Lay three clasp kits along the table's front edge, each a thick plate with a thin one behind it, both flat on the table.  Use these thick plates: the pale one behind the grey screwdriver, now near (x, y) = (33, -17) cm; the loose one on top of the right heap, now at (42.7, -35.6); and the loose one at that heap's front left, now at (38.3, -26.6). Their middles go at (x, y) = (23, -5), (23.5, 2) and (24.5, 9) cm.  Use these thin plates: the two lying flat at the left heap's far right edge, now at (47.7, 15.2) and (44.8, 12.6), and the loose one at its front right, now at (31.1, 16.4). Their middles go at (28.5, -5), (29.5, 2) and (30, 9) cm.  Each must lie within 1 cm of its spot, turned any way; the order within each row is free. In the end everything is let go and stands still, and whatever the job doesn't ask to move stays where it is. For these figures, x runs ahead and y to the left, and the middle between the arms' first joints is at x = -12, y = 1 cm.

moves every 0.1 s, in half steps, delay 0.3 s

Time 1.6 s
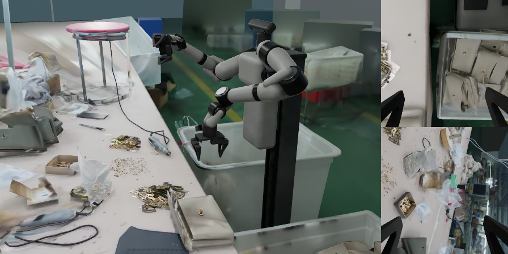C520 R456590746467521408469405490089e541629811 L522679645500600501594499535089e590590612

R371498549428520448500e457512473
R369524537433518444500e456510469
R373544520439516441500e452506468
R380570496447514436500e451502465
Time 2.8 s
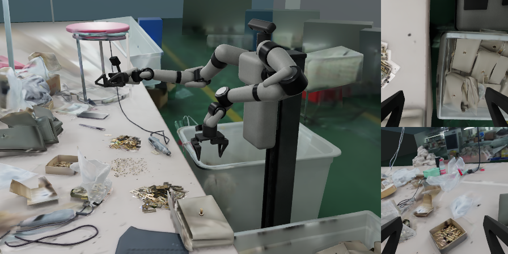C520 R399636729438512423428531562089e514629790 L522679645500600501594499535089e590590612

R575616389528484442500e463466450
R587606408534482449500e467464452
R596594429538482454500e470460453
R603586453542480460500e476460455
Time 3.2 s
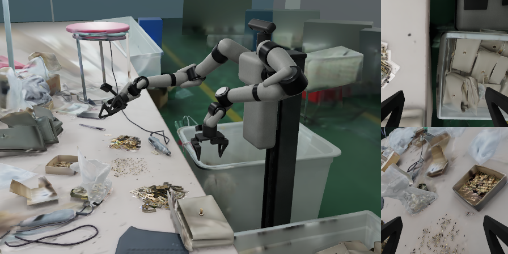C520 R410662707455544422440549563089e508624782 L522679645500600501594499535089e590590612

R602574478547480466500e480460456
R594560500549480471500e482460457
R587548519548480473500e485460458
R575534534548482479500e489460462
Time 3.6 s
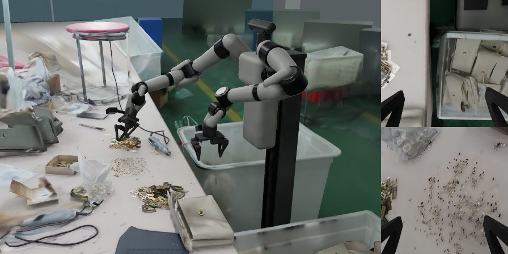C520 R432683698484576438446546570089e503616773 L522679645500600501594499535089e590590612

R564524547549484484500e491462467
R553512554545484487500e495464468
R541502556542484490500e496466471
R532496557539486493500e497470473
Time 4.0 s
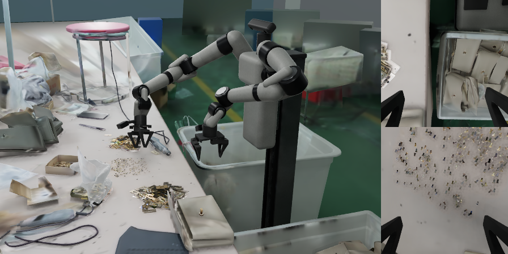C520 R449693705505595469442529576089e500609766 L522679645500600501594499535089e590590612

R523490553534488493500e498474476
R516486549532490495500e499478480
R510486542527492497500e500480483
R510488531520494499500e500484487
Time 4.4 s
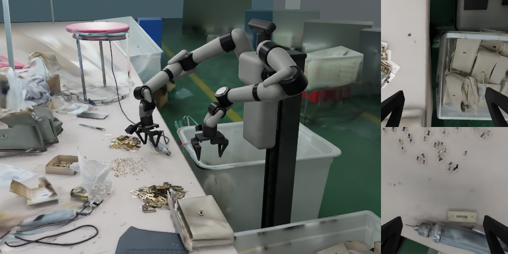C520 R458693719514599500435509576089e500602760 L522679645500600501594499535089e590590612

R506490524515496499500e501488492
R501492515509498499500e500494494
R500496504e500498496
hold
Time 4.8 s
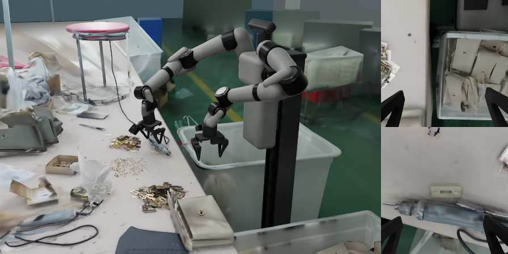C520 R459691726515598514432500573089e500600758 L522679645500600501594499535089e590590612

hold
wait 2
R501504498500502500472 L488502498500502500464
R500508500500502500472 L474506495500506500464
R501514498500500500485 L445514493499514502478
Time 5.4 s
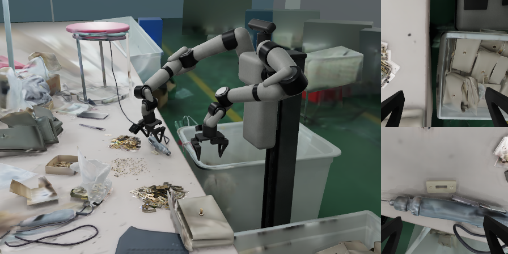C520 R459691726515598515432499573083e500599758 L522679645501600501594499535082e589591612

R501518496e502490477 L420516492497518503500
R503526497e502490471 L405518491497522503500e433524509
R500522494 L400518495499524502500e431524513
R495516485 L399524491497524503500
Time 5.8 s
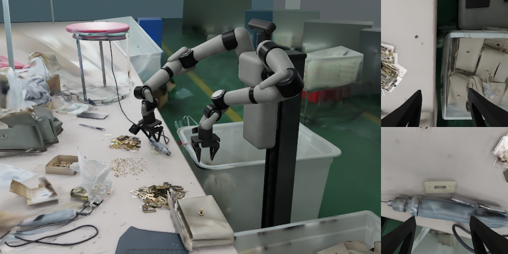C520 R460693727516597516432499574060e500599756 L514682643501600499596499529052e584593612

R499522491 L404534495497524503500
R501526496e502502477 L437556502500522500500
R503526497e502500477 L464570506500518500500
R500516494 L487564506500514500500
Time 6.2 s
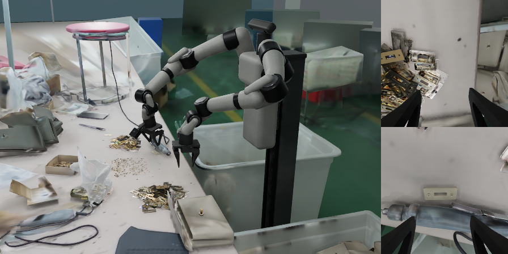C520 R459696726515598517432498573060e500599752 L494687639499600497599502513052e572600615

R497510486 L493550506500510500500
R501514492 L496534505500506500500
R501516496 L497524503
R503512497 L499514504
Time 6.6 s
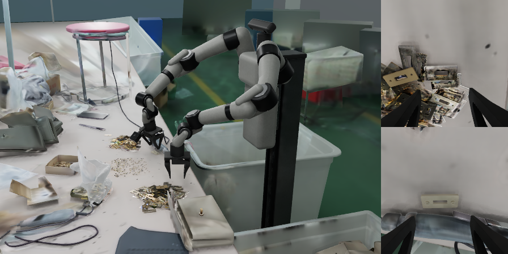C520 R460700726515597517432498573060e500600750 L490699639500600497600501504052e566607617

R503508497 L497506503
R501504496 L497500503
R502504494
R502504494
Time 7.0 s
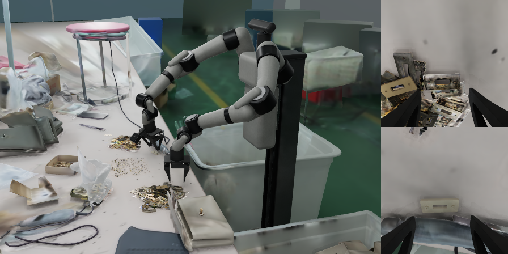C520 R460702727515597517432498573060e500601749 L490702640499600497600501503052e566609618

R501504496
R501504496
hold
hold
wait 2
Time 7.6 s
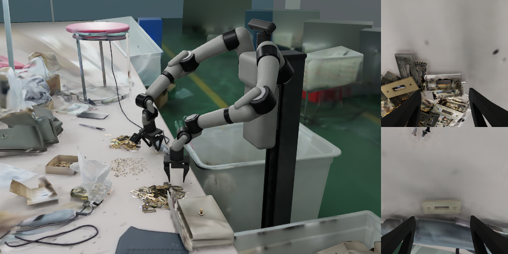C520 R460702726516598516432499573060e500602749 L490702640499600497600501503052e565609618

R501510498 L497508503
R500518496 L496516505
R501520496 L497520508
R501510496 L500512504
R501508498 L499510502
R500508500 L500510500
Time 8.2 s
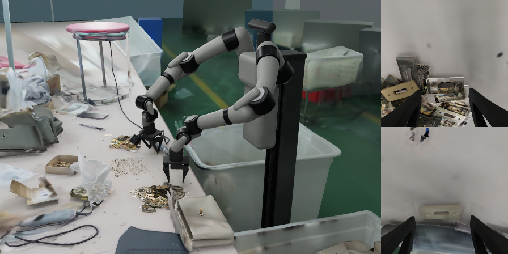C520 R460705726515598516432499573060e500603748 L489704641499600497600501503052e565611618

R502510501 L502512501
R503510499 L502510501
R501508498 L501510498
R501508498 L500510500
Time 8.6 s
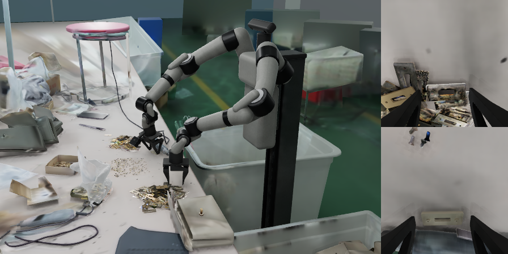C520 R460706726515598516432499573060e500604747 L489706641499600497600501502052e564612619

R500508500 L502510501
R500506500 L502506501
R500506500
R500504500
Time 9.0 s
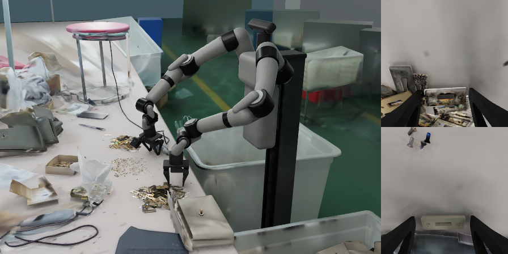C520 R460707725516598516432499574060e500605746 L489707641499600497600501502052e564613619

R500506500
R500506500
R500504500
R500504500
R500504500
R500506500
R500506500
R500504500
R500504500
R500506500
R500504500
R500502500 L500502500
R500502500500500500495 L500502500500500500495
R500502500500500500495 L500502500499500502495
R499502502500500500494 L500500500500500500494
R499502504501500503494 L500500500500500500494
R499502504501500503494 L502500501500500500494
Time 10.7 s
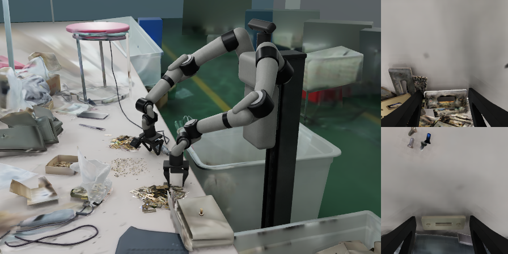C520 R460707725516598515432500574055e500605746 L489708641498600497600502502048e564613619

R499502504502500501494 L502500501500500500494
R500500500500500500494 L502500501500500500495
R500502504500500500494 L500500500500500500495
R500502504500500500494 L500500500500500500507
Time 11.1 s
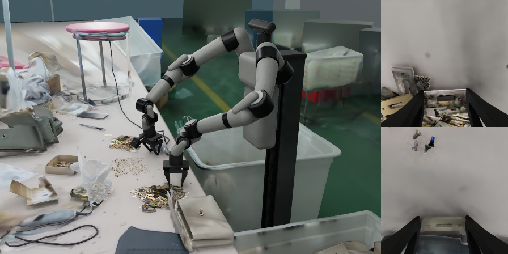C520 R460707724516598515432500574047e500605746 L489708641498600497600502502045e564613619

R500500500500500500495
R500500500500500500495
R497496501502500501507 L500500506503500499500
R493490502 L500498511506500500500
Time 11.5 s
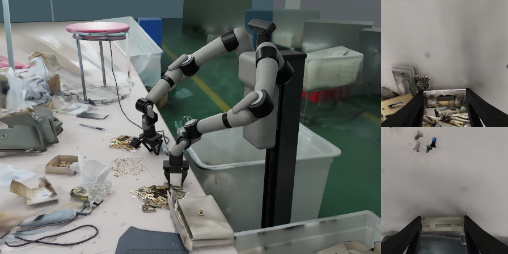C520 R460707724516598515432500574046e500605746 L489708641498600497600502502045e564613619

R494470498 L500488517519500501500
R498452495 L500480523532500499500
R499440491 L497470514536500500500
R498442495 L497466508535500502500
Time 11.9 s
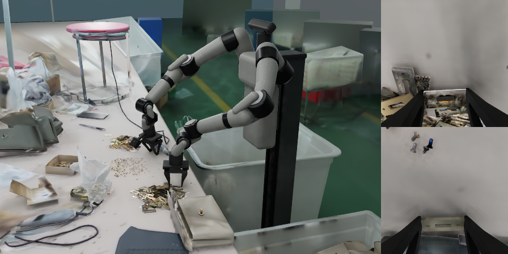C520 R459707725516598515433499574046e500604746 L489707643499600502600501502045e565613618

R498466506 L501478503521500501500
R499484504e503482497 L502494494506498500500
R503492503e502488494
R501492496 L497496501
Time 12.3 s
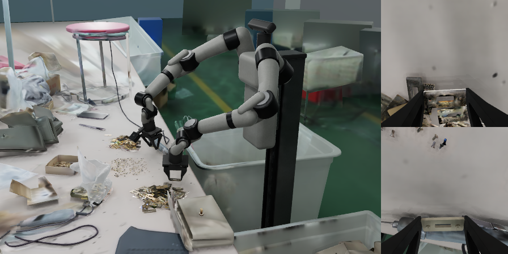C520 R459698723515598515432499574046e500599747 L488702646497597524600502502045e568613616

R497490490 L496494499
R498492493 L496494499
R501494496 L496494499
R501496496 L496496499
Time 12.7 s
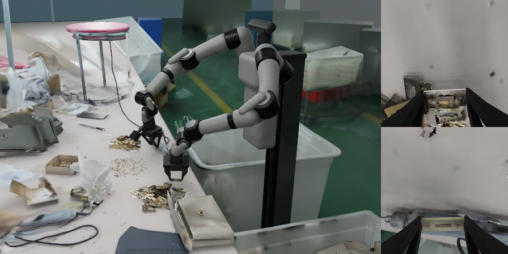C520 R459698724515597516432498574046e501598748 L489702646498597524600502502045e569613616

hold
hold
hold
hold
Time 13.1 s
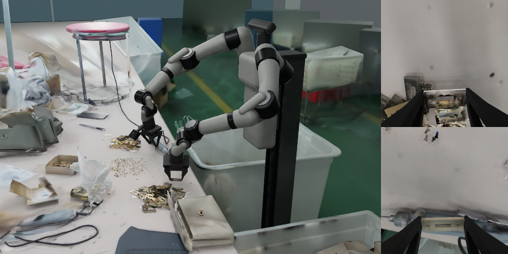C520 R459697724515598516433499574046e501598748 L489702646498597525600502502045e569613616

hold
L497500509501492498500
L495498519501482498500
L491500531501474498500
L487500546503472497500
L490504550501468496500
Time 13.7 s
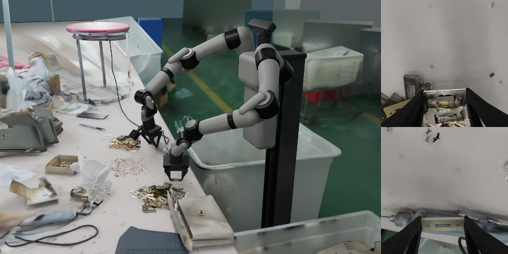C520 R459697723515598515433499574046e501598747 L489702645497597524600500509045e568613616

L491508548501468496500
Re503490491 L495514547503476497500
Re504490489 L494518545503482497500
R494500498 L498520529501490498500
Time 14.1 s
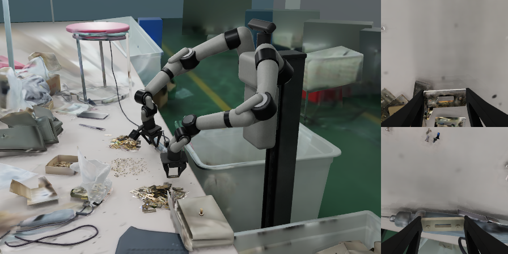C520 R460697724516597516432499574046e501597747 L485702654493597524594499533045e565617619

L498520516
L500516504
L503514499
L499510502
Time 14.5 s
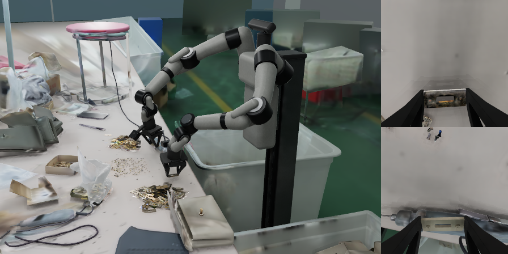C520 R460697723516598516433499574046e501597746 L484705660492597525592497538045e563620621

L499508502
L499506502500500500514
L499504502499500502510
L497502501499502502506
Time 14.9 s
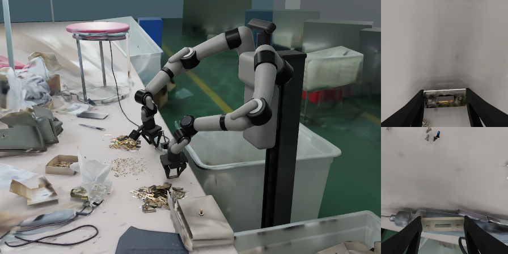C520 R459697723516598516433499574046e501597746 L485706659493597525592497539047e563621621

L499500502
R509500488500488500500 L497488501
R516500478500478500500e504484489 L496478499498498499500
R524498464498468499500e506482485 L474470484498492499500
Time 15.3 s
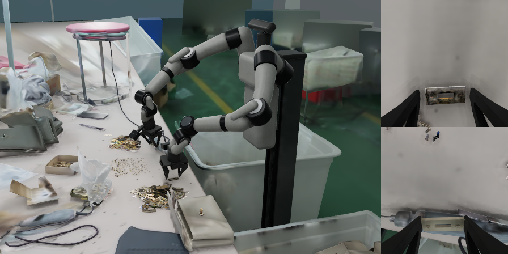C520 R459697724515598516432499573046e501596745 L485706659492597525592497539055e563621621

R525496456498464499500 L450466467496486499500
R518496468500474500500 L458474474498488499500
R518500475500478500500 L458486482498490499500
R520502475500474500500 L450494475499488497500
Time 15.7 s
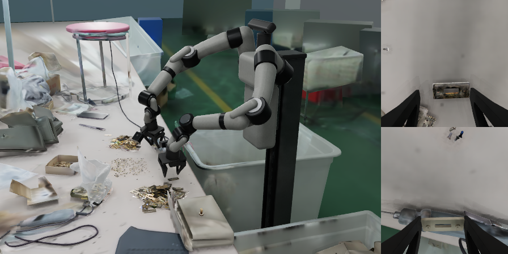C520 R463697719513598518420499560046e502594744 L480702656491597523590498543055e561620622

R523500472500474500500 L449494471497488497500
R524500468500472500500 L445488471496488499500
R524500470500470500500 L438488473497488501500
R522502474501474498500 L443490477498488499500
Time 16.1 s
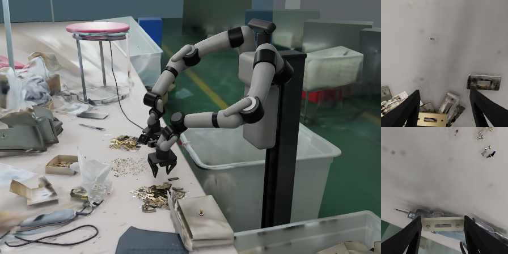C520 R466697713509598520411499545046e502592742 L469700649490597520586498551055e554620626

R528502470501470498500 L444494477498490499500
R533504467500464500500 L438498477498488499500
R529502474500476500500 L457496489500494500500
R528504476500476500500 L477506504500498500500
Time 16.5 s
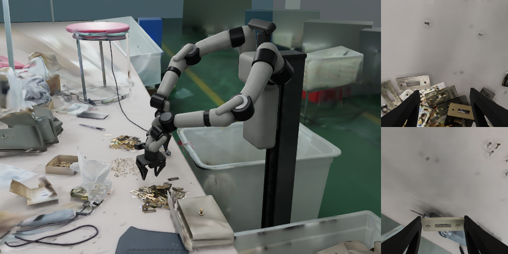C520 R470697709505597522404499529046e503591740 L459699643489598518581499559055e547619631

R532506478500468500500 L482520502500496500500
R544508474501460498500 L487524500
R548508467501458498500 L496524505
R545510472500460500500 L499516508
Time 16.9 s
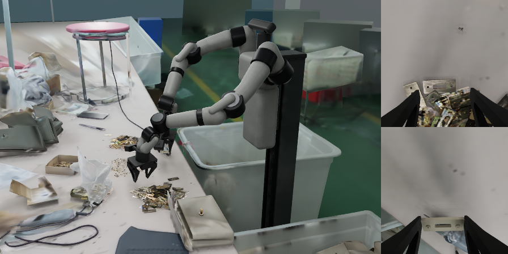C520 R475698705500597523400498509046e504589738 L452700640488598516578499563055e541620637

R544512474500460500500 L499506502
R542516477501466498500
R542520477501470498500
R529522485500482500500
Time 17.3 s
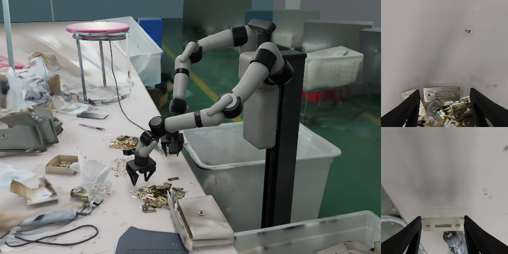C520 R484701699494597523402499479046e505588734 L452703641489598517577498563055e540621640

R520526492500494500500
R508520496
R504516500
R497508501
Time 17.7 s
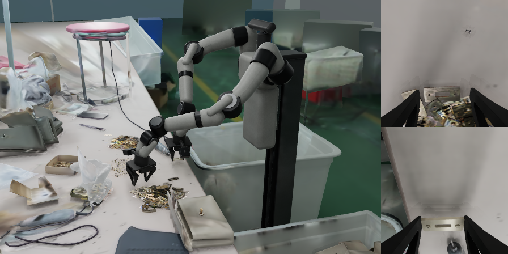C520 R489704696492597522405500469046e506589732 L452703640488598516577499563055e540621640

R499508502
R499506502500498500514
R500504500500498500512
R500502500500500500508
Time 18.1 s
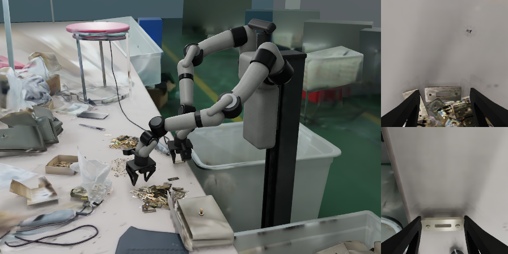C520 R489706696493597522405500469048e506590732 L452703640488598516577499563055e540621640

R502500501
R499486502
R494472504
R470470519498498499500
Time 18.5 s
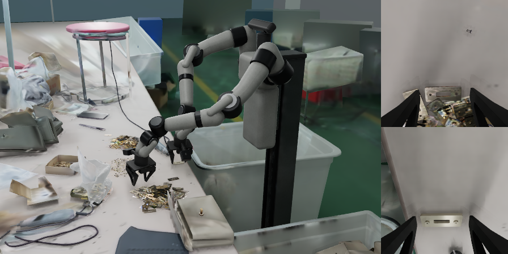C520 R489706696492597522405499468058e506589732 L452703640488598516577499563055e540621640

R446474531
R442480536
R441488538497500501495
R437492537496500500495e493492536
R432492545497502501494
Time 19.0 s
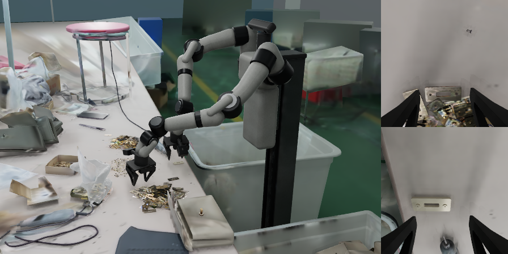C520 R482701700493597521406500466058e506585735 L452703640488598516577499563055e540621640

R433494550497502501494
R438494546498500499494
R442494549498500499494
R437492549498500499494
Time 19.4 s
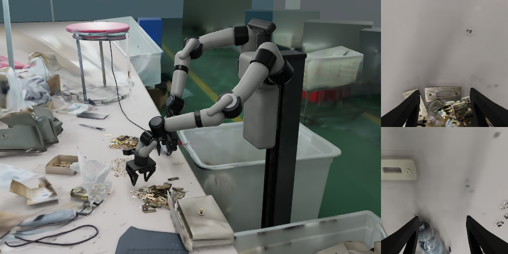C520 R470700706492598518406499465048e505584740 L452703640488598516577499563055e540621640

R438494552498500499494
R439494550497502501494
R445496552498502499495
R446500553e493516531
